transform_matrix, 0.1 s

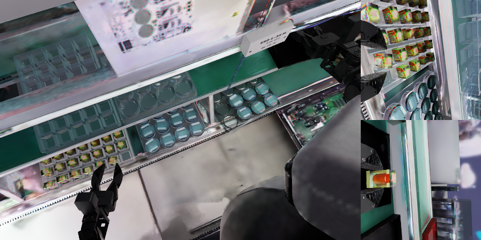R 525 -441 230, 95 -6 -30, -7 -100 -1, 31. L 325 386 69, 82 -28 -50, -33 -94 0, 42. Camera 163 171 852, 28 -11 -95, -38 -93 0
right matrix: 0.297 -0.067 0.952 0.525 -0.027 -0.998 -0.061 -0.441 0.954 -0.008 -0.298 0.230; gripper: 0.031
left matrix: 0.470 -0.331 0.818 0.325 -0.168 -0.944 -0.285 0.386 0.866 -0.004 -0.499 0.069; gripper: 0.042

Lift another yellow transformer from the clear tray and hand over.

right matrix: 0.297 -0.065 0.953 0.534 -0.025 -0.998 -0.060 -0.440 0.954 -0.006 -0.298 0.224; gripper: 0.018
left matrix: 0.474 -0.324 0.819 0.329 -0.163 -0.946 -0.280 0.383 0.865 -0.001 -0.501 0.061
